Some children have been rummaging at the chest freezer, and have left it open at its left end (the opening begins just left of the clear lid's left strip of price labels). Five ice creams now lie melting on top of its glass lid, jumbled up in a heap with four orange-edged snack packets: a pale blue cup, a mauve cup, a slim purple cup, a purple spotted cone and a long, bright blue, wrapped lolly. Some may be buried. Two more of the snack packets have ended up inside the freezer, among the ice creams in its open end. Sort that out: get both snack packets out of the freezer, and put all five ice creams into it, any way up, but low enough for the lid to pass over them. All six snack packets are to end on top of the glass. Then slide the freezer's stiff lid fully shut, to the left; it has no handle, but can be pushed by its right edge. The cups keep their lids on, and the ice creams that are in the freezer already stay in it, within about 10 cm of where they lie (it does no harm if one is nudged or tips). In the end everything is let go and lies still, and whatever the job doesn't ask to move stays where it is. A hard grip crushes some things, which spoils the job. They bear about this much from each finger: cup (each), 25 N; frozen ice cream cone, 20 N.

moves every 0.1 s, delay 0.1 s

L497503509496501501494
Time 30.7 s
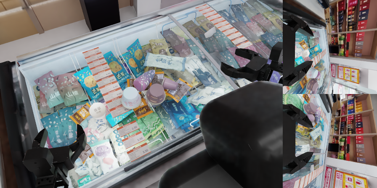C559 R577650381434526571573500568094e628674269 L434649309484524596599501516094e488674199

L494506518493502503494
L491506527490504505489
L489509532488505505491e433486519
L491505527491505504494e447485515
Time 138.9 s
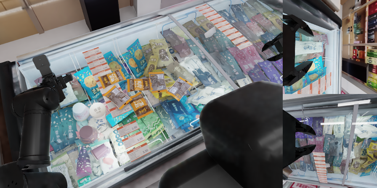C559 R648678409485594529457467584037e669621308 L397688379466567566589500545094e433638258

R535508509500501500488 L508469486
R531507508500501500488 L507472487
R520505505500501500488 L505483493
R515506504500501500488 L505488492
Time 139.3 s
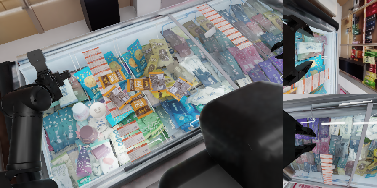C559 R660681413485594530457466584022e668617313 L399677374466567566589500545094e431636253

R514508504500500500488 L506489489
R515509503499500500490e497490510 L505488490
R512507502499500500492 L505491492
R511507500499501499494 L504493493
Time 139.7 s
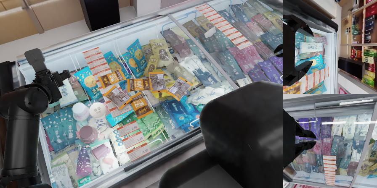C559 R664683415484594530457466584007e667615316 L401673370466567566589500545094e430636250

R509506500500501500495 L503494494
R507504500 L503495495
R506504500 L503496496
R506504501 L503496495
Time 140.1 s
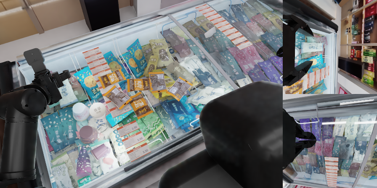C559 R667685415485594531458465584000e666614318 L402671368466567566589500545094e429635248

R506504501 L502495495
R505503500 L501497497
R503502499 L501499498
R501501499
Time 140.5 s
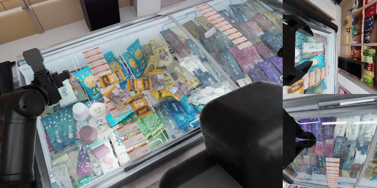C559 R669686416485594531458466584000e666613320 L403670367466567566589500545094e429635247

hold
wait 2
R500509499
R501516498
R500523496
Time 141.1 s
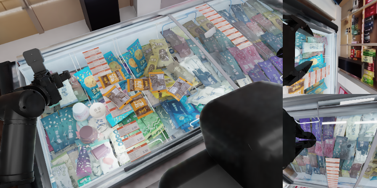C559 R669689416484594531458465584000e666613320 L403670367467567566589500545094e429635247

R497526495
R490517492
R484506490
R473499490499499502500
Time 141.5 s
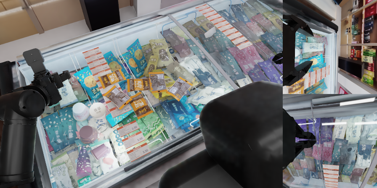C559 R667696413486594530459467585000e667614317 L403670367467567566589500545094e429635247

R463498486498498503500e507504482
R463498487498495503500
R459499485497494504500
R459498484497496504500
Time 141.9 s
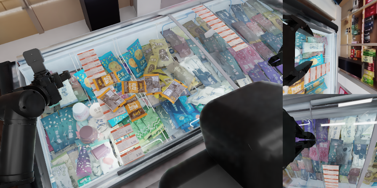C559 R659696408486595528460469586000e669616311 L403670367467567566589500545094e429635247

R464498487498496504500
R460498485498495504500
R458498484499497503500
R462498486499496503500
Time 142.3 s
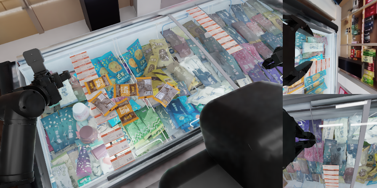C559 R649696403484595526462470587000e670618306 L403670367467567566589500545094e429635247

R458498484499495503500e503495493
R456498483500496503500e503494492
R459498484500495503500
R455498482499495503500
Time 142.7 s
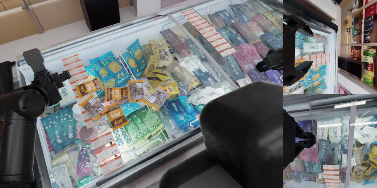C559 R639696398483595525460470587000e671618303 L403670367467567566589500545094e429635247

R454498481499496502500
R458498483500495502500
R455498481500495503500
R453498480500496503500
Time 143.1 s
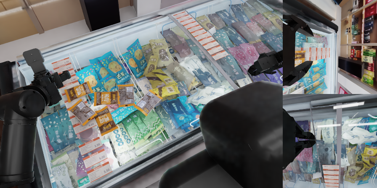C559 R628696393484595525461470587000e672617301 L403670367467567566589500545094e429635247

R458498482500495503500e501491503
R456498481500495503500e500489506
R455498479499496502500
R458498481499495502500
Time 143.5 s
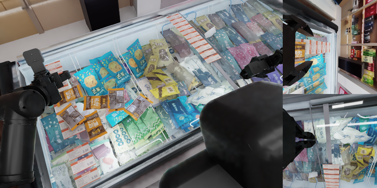C559 R617696388484595526462470587000e672616301 L403670367467567566589500545094e429635247

R455498479499494503500
R457498480500495503500
R459498480499495502500
R469498485499495502500
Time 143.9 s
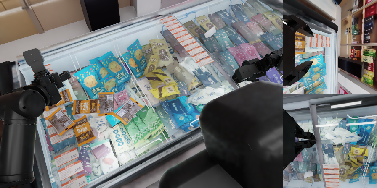C559 R606696383484595526461470587000e671615304 L403670367467567566589500545094e429635247

R473498487499495502500
R476498488500497502500
R475498487500496502500
R475498486499495502500e498493510
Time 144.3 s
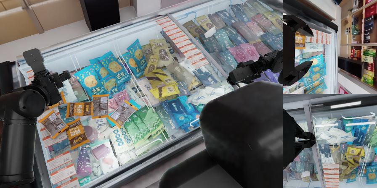C559 R601696381483595526461469587000e671614307 L403670367467567566589500545094e429635247

R477498487499496502500e498493509
R481498489499496502500
R482498490499496502500
R482498490499496502500
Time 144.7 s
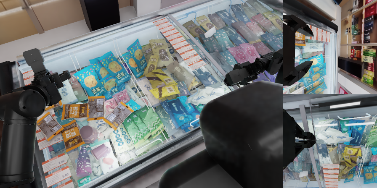C559 R598696379483595526461470587000e670613309 L403670367467567566589500545094e429635247

R481498489499496502500
R481498490499496502500
R484498491499496502500
R484498491500496502500
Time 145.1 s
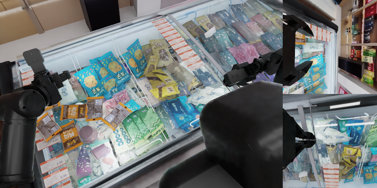C559 R597696379484595526461470587000e670613311 L403670367467567566589500545094e429635247

R484498491500495502500
R484498491499495502500
R485498490499495502500
R485498490499495503500
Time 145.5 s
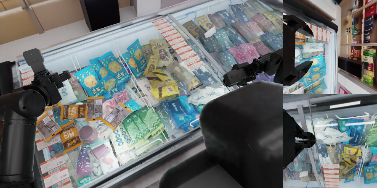C559 R597696379484595526462469587000e670613311 L403670367467567566589500545094e429635247

R485498491499495503500
R485498491499495502500
R485498490499495502500
R485498490499495502500
R485498491499495502500
R485498491499495502500
R485498490499495502500
R492495494499495502540
R500492498499495502540
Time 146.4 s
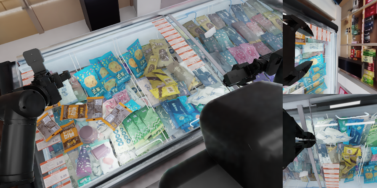C559 R597696378483595526461470587007e670613309 L403670367467567566589500545094e429635247

R510481505499496502540
R518471512500498501536
R518460514502501500523
R511452510502501501513
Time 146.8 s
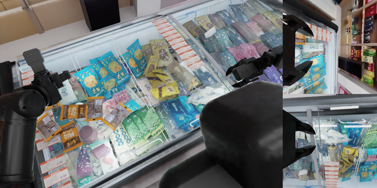C559 R603686380481596523458471586056e672613304 L403670367467567566589500545094e429635247

R503468506502500501505e502494495
R500488505e501493500
hold
hold
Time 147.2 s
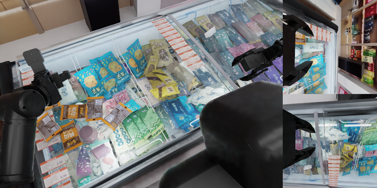C559 R603678381480595524458470585060e672612302 L403670367467567566589500545094e429635247

hold
hold
hold
hold
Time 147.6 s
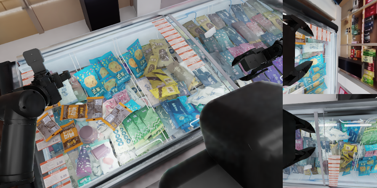C559 R603678381480595524458469585060e672612302 L403670367467567566589500545094e429635247

hold
hold
hold
hold
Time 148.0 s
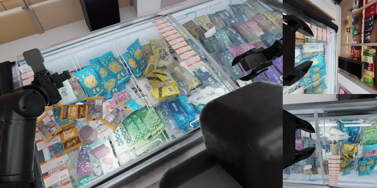C559 R603678382480595524458469585060e672612302 L403670367467567566589500545094e429635247

hold
hold
hold
hold
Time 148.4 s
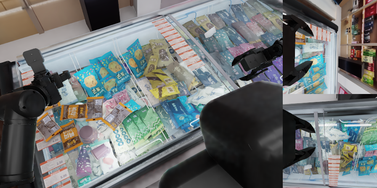C559 R603678382480595524458469585060e672612302 L403670367467567566589500545094e429635247

done
